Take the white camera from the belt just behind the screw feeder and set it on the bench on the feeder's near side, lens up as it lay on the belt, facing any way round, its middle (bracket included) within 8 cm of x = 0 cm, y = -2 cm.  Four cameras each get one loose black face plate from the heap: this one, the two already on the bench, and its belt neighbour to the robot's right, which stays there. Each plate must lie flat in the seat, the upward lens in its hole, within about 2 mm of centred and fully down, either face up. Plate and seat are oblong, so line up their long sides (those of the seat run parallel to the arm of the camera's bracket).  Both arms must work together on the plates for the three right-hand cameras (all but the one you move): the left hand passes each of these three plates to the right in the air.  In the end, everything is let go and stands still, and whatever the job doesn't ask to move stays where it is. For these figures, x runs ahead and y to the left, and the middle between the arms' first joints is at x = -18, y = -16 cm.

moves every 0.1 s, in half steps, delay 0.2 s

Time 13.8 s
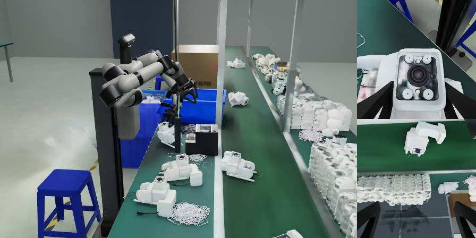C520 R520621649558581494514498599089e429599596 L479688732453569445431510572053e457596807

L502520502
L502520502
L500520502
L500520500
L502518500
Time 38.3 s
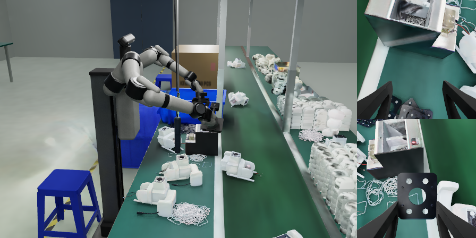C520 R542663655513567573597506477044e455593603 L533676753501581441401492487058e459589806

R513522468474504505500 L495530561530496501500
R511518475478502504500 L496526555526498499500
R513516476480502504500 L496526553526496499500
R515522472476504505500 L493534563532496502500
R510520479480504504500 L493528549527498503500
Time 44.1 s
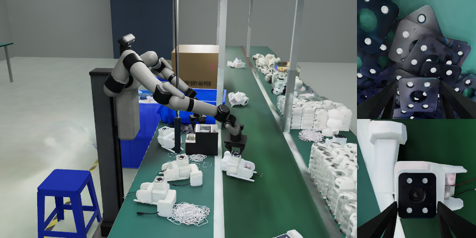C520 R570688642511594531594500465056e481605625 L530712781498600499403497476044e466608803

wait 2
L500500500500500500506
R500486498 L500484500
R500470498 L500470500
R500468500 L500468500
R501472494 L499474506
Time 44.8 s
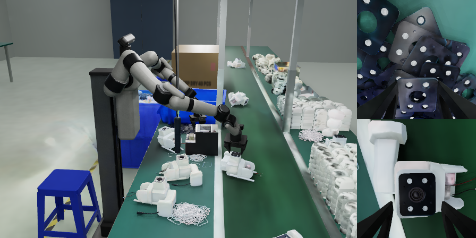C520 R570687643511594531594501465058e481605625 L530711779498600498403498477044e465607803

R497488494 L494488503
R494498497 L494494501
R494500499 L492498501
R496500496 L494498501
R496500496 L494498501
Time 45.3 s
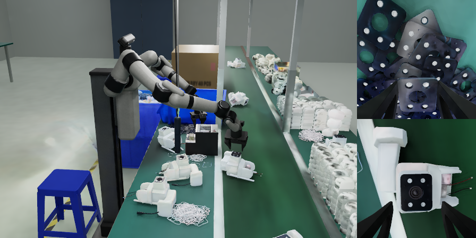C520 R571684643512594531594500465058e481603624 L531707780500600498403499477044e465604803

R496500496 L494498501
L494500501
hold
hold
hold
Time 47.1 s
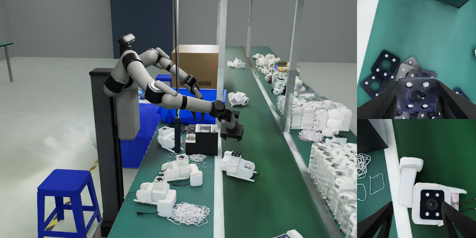C520 R564672649514580558595505470058e472601614 L531689764499591459402491483044e460593806

R488482515519500492500 L511460455477504496500
R484480520521498494500 L510456447471504495500
R486482516517498494500 L511460453475504495500
R486482518519498494500 L509462455475504495500
R482476522523500491500 L508456445471504495500
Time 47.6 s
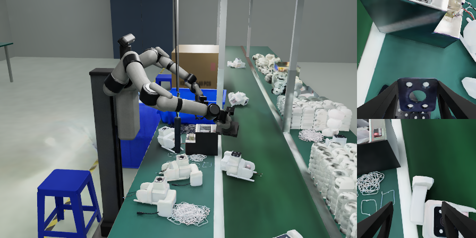C520 R559667656515568572596506474058e467602610 L532679751500579439401490488044e460592806

R486482518517500492500 L509462453475504497500
R486484516517498494500 L507464451475504497500
R482480520521498494500 L508458441469504495500
R484482518519498494500 L506466449473504497500
R484482518519500494500 L504468449473504497500
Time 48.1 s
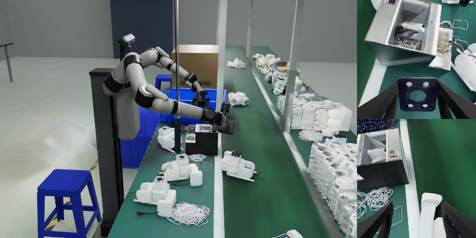C520 R554662662516553583597506477058e463604607 L534669739500563422401490492044e461593806

R484476520521500494500 L506462441469504495500
R486480518519498494500 L506466449475504497500
R486482516519498492500 L504468449475504497500
R482478520521500492500 L506460441469504495500
R486482520517500494500 L504466447473502497500
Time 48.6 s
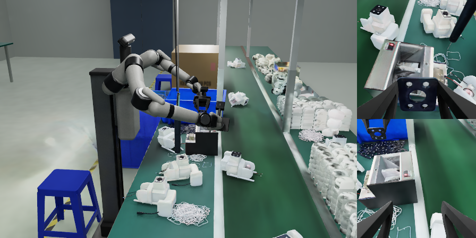C520 R550658667516537591598505480058e459606605 L534661727498545411400491498044e463598805

R486482518519500494500 L504468449473502497500
R482478522523498493500 L506462443469504495500
R484484518519498494500 L504466447472504497500
R484482518517498494500 L504468449473502497500
R482476520521498494500 L506462445470502497500
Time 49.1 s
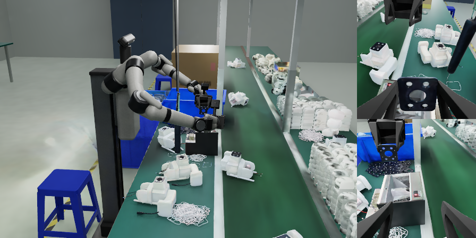C520 R545653673515520597599504483058e456609604 L534652712495521402400493503044e466606803

R484478520519498494500 L506466449473502497500
R484482518519498494500 L507468451473502497500
R482480518519498494500 L507466453473502497500
R482482518519498494500 L505466451473502497500
R491488509512500497500 L505480471484500498500
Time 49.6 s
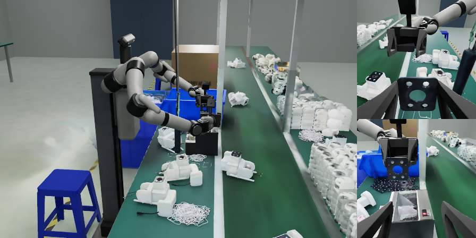C520 R540648678514503599599503486058e455612603 L535643700493500400400496507044e469615800

R493492509510500497500 L506484479486500498500
R493488509510500497500 L508484479486500498500
R493490511510500497500 L506484477486500498500
R495490509508500497500 L504484481488500499500
R495492507508500495500 L505488487490498499500
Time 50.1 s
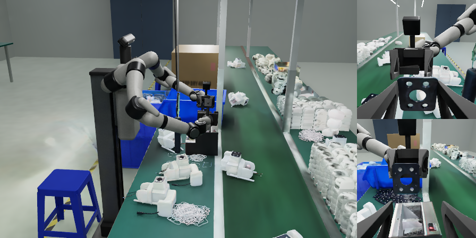C520 R537645681513494599599502487058e454615603 L535639693491487401400498510044e471622796

R496492504506500495500 L505492491494498499500
R498496504 L505494493496498498500
R499494506506500497500 L505494493496498498500
R499492506506500497500 L507494493494498499500
R497494506506498497500 L507494493494498499500
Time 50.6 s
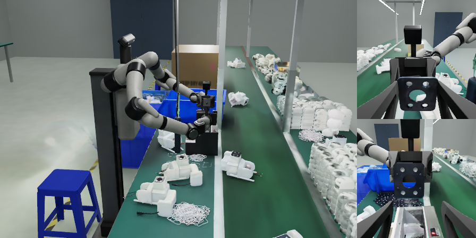C520 R536645681513490599599501487058e453616604 L535637690490482402401499510044e472625794

R497492506506498497500 L505494493494498499500
R498494504 L506494495
R500496504 L506498499
R502496504 L506500501
R502496502 L506500501
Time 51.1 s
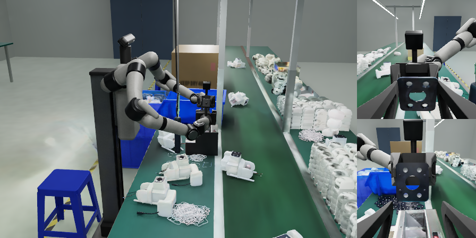C520 R535644682511488599599501489058e453617604 L535636689490479403401499511044e473626792

R502496502 L506500501
L504500502
hold
hold
hold
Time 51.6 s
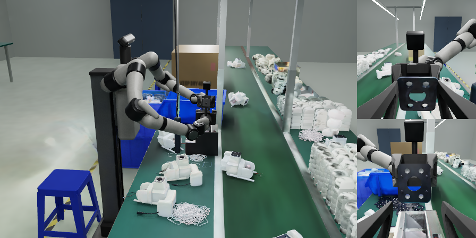C520 R535644683511487599599501489058e453617604 L535636689490479403401500510044e473627792

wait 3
R499498510502500500500
R500498518504498502500
R498500520506496501500
R498502518504496502500
R499504512
R501504510
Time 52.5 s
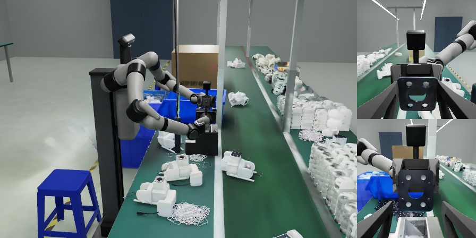C520 R535642686509483598600500491058e454619605 L535636689491479403400500510044e473627792

R501504512
R502502514500500502500
R501504510500500502480
R499506506500500502480
R498506502498500502489
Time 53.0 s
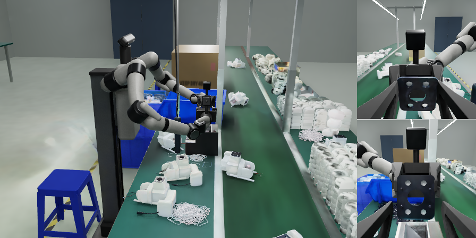C520 R536641688509481598600500491049e455620606 L536636689491479403400500510044e473627792

R500506502498500502494
R500506502498500502494
R498506502498500502494
R498506502498500502504
R500506502
R498506502
R498504500
hold
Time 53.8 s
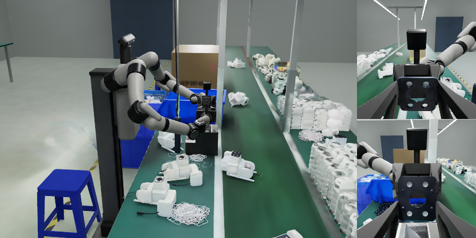C520 R536642689509482598600501491044e455620606 L536636689491479403400499509044e473627792

R498502500500500500514
R498502500500500500509
R500500500500500500505
R504496498
R502496498
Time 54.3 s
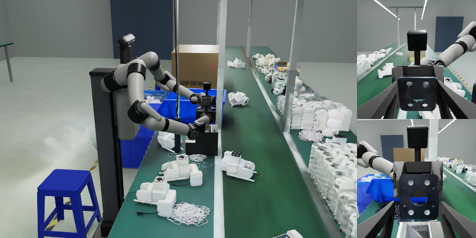C520 R535643689509482598600502491053e455620606 L536636689491479403400499509044e473627792

hold
R504502500496504498500
R504508500494506499500
R502506500494504499500
R496502500
R496498502
hold
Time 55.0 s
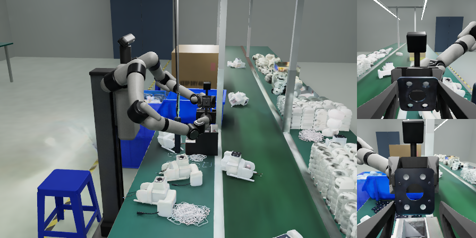C520 R536644689512485598599501488053e455620606 L536636689491479403400499509044e473627792

hold
hold
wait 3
R498500500500498500485
R500500500500500500485
R502500498500500502492
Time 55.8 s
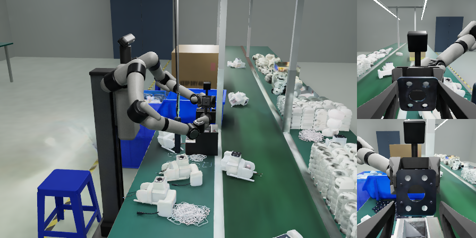C520 R536644689512485598599501488045e455620606 L536636689491479403400499509044e473627792

R500500498500500500494
R500500500500500500494
R502500498502500500494
R502500498502500500504
R500500500
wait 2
L500500500500500500516
L500500500500500500516
L502500500500500500511
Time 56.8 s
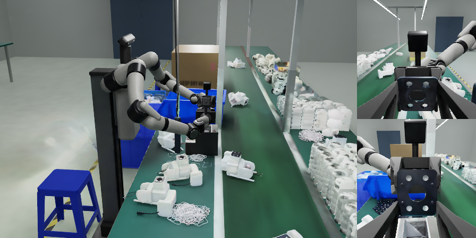C520 R536644689511485598599501489044e455620606 L536636689491479403400499509049e473627792

hold
hold
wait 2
R498504486490498499500 L503508528510500499500
R497508470480496500500 L506518554518498500500
R495514458472496499500 L508530572526496499500
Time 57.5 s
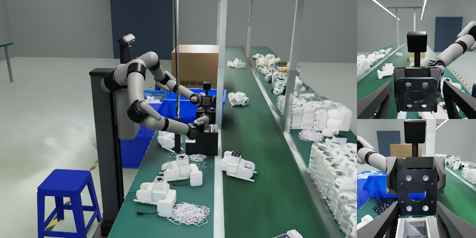C520 R535644689511486598599501489044e455618605 L535636689490480403401500510059e472625794

R495516456470494497500 L504534570526498499500
R494516460472494499500 L501534564524498499500
R494520460474496501500 L503538564526496499500
R494522460472496499500 L501544564528498499500
R494526460472496499500 L499542563526498499500
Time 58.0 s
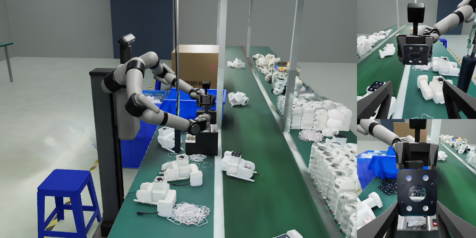C520 R534647679506508599600497494044e453610602 L536645705492501400400499508059e468615800

R494524460472494499500 L499542563526498499500
R494526460472494501500 L499546566526496499500
R494524460474496501500 L499544564526496499500
R492524461474496499500 L497544567526496499500
R491528459472496499500 L495544567526498499500
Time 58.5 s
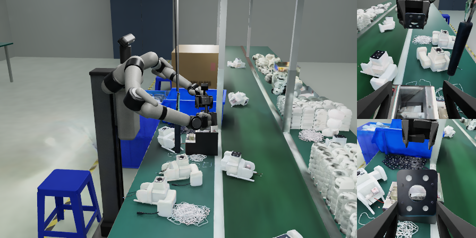C520 R533652671502530595600495500044e452604601 L535655720494522403400498506059e465607804

R494526460472496501500 L495544567526498499500
R494524460472496501500 L493544565526498501500
R493524458472496499500 L489544568526496501500
R493524458474496499500 L489540568524496501500
R491524459474496501500 L492540569524496499500
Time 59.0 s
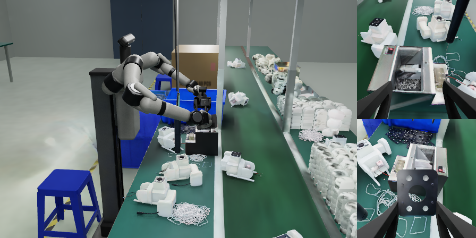C520 R531658662498551586600494506044e451598600 L533665735495542410400498505059e462601806

R491524459472496501500 L492542569526496499500
R493522458472496499500 L489542568526496499500
R493520458474496499500 L487540568526496499500
R491522459474496499500 L486542572526494501500
R490522461474496501500 L486542570524494501500
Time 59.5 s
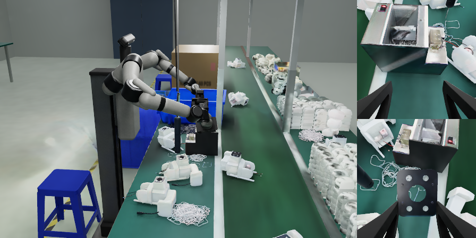C520 R530663653495569572599494512044e450594600 L531674750497561421400499504059e460595807

R490522463474496501500 L486542570524496501500
R490520465472496499500 L486542570526496499500
R488520467474494499500 L486542570526494499500
R485520471473494497500 L483546566526494501500
R483520474473496497500 L485548562526494501500
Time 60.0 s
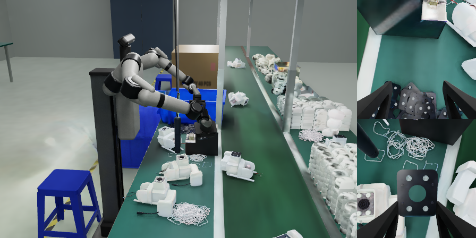C520 R528669643493584554598497517044e449591600 L528684766499576435400500502059e458592807

R482518480476496499500 L486544554522496500500
R492508487486498498500 L492528535514496500500
R491506493488498497500 L494528523512496501500
R485510494486498498500 L496532517514498500500
R483512496488498499500 L493534513512498501500
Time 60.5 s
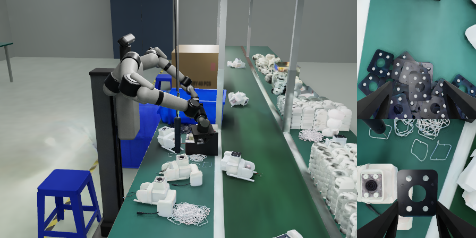C520 R524673639492592539598500521044e448589600 L526692776500586449400500499059e458592807

R489508495490500499500 L494530505508498501500
R493504495492500497500 L496526500506498499500
R496502498 L498516500
R496502496496500498500 L496514498502500500500
R496502496494500499500 L496514500504498502500
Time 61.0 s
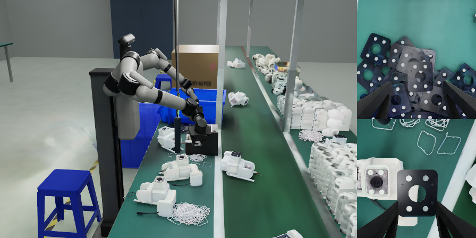C520 R521676638491594532597501523044e447588600 L526698779501590456400500498059e458594807

R494504499494500499500 L496516500
R496502498 L498514498504500500500
R496502496496500498500 L498516498
R496502496494500499500 L496514498502498500500
L496512498
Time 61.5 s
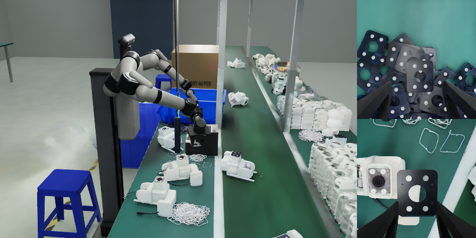C520 R520676638491595529597502524044e447587600 L526700779501591459400500498059e458595807

L496508502
L498504500
L498504500
L498504500
L498504500
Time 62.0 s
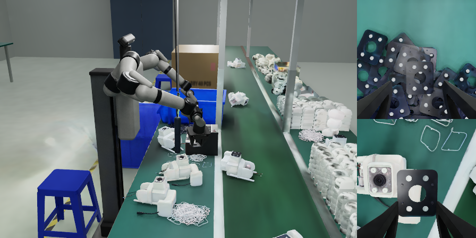C520 R520677638491596527597502524044e446587600 L525701779501591459400500498059e458596807

L496504500
L496504500
hold
hold
hold
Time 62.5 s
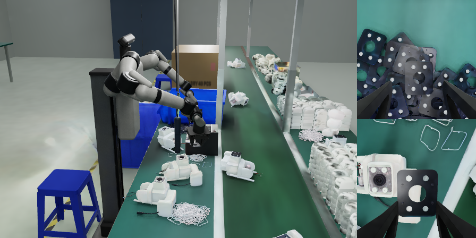C520 R520677638492596527597502523044e446587600 L525702779501591459400500497059e458596807

R482514498502500500500 L500510504502500498500
R465526494504502500500 L499522506503500494500
R451536491504502504500 L497534506503500492500
R451536493504500504500 L497536506503500492500
R457532497504500502500 L497530506501500494500
R476518499 L498516502
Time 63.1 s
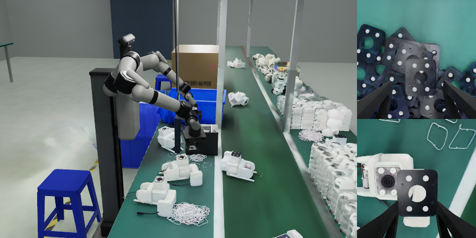C520 R512682636492596529598501522044e443586600 L525707780506592462400506497059e458599807

R480514498504500502500 L500512500
R482512502 L504512498500502498500
R476516501 L504514498
R480516500 L502510498
R484512502 L504506500
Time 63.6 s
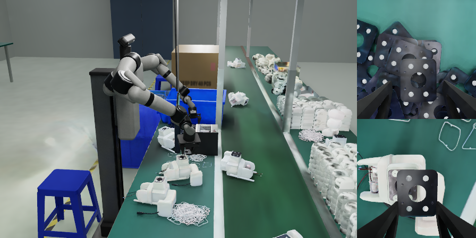C520 R507686635492595530598501521044e440586599 L524712780507592462400506498059e459602807

R490508501 L506502501500500496500
R490506501504500502500 L506502501
R490506503 L506502499
R490508501 L506504499
R488508499 L508504499
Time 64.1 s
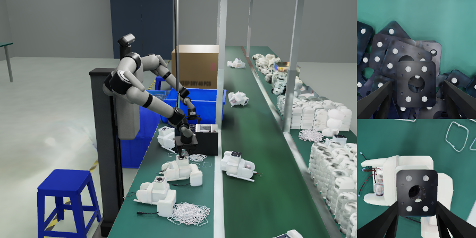C520 R505688635492595531598501522044e439586599 L524713779507592462400507498059e459603807

R488508501 L508502501
R492506501 L508498501
R496502504 L506498501
L504498502
L504498502
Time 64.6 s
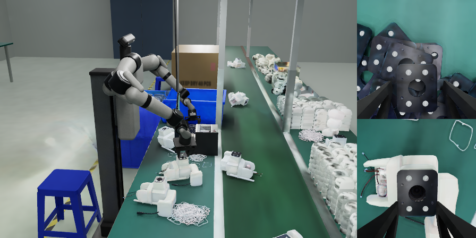C520 R503689635492595531598501521044e439586599 L524714779508592461400508498059e459604807

L504498504
L504498504
hold
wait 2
R500500500500500500515 L500500500500500500481
R500500500500500500515 L500500500500500500481
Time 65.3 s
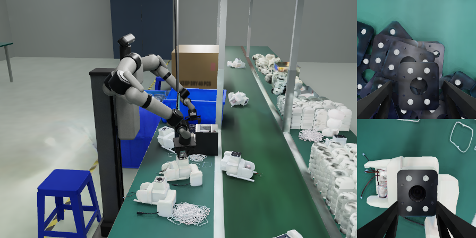C520 R503689635492594532598501521044e439586599 L525714779508592462400508498059e459604807

R500500500500500500511 L500500500500500500490
hold
hold
hold
L500500500500500500506
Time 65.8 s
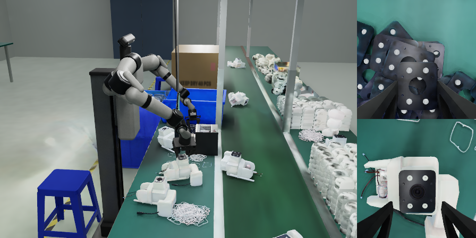C520 R503689635492594532598502521058e438586599 L525714779508592462400508498044e459604807

R500486500 L500484500
R502470500 L500470500
R502470498 L500468500
R502474496 L500472504
R500486498 L496488500
R500492498 L496494498
R500496500 L496498498
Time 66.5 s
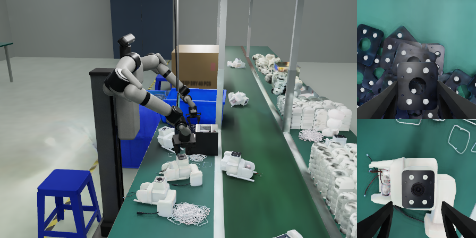C520 R503684635492595532598501522058e437583599 L526709779509592461400509499044e458601807

L496498498
L496498500
L496498500
hold
hold
hold
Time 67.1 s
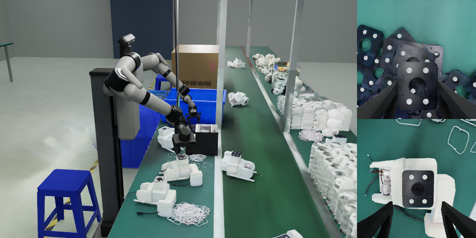C520 R503684635492594532598501522058e437583599 L525708779509592461400509498044e458599807

hold
L495472494502508500500
L491446491502516498500
L493414489502524496500
L487400491504530496500
L475402477503534494500
L466412469503536494500
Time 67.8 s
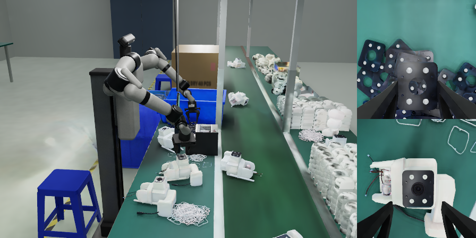C520 R503684635492594532598501522058e437583599 L522694775504592460401510513044e456589807

L455438461502532496500
L457458460504528496500
L460470462502524496500
L459478456502524496500
L457486454502522496500
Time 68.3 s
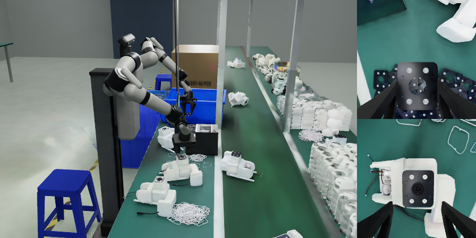C520 R503684635492594532598501522058e437583599 L512679765496592461408512538044e450575805

L456490450502522496500
L459490454501520494500
L457490452501520494500
L457492454502520496500
L459492454502520496500
